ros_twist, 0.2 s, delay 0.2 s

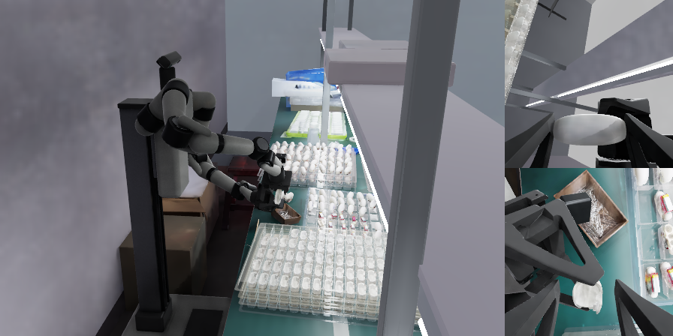R 421 -128 174, 6 53 -85, 99 -12 0, 46. L 419 -126 149, 71 -63 32, 13 56 82, 58. Camera 496 -1753 859, -10 93 -34, 99 11 0

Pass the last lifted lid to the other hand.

right_twist: {linear: {x: -0.001, y: -0.025, z: 0.041}, angular: {x: 0.00, y: 0.00, z: 0.00}}
right_gripper: {position: 0.046}
left_twist: {linear: {x: 0.000, y: 0.000, z: 0.000}, angular: {x: 0.00, y: 0.00, z: 0.00}}
left_gripper: {position: 0.053}
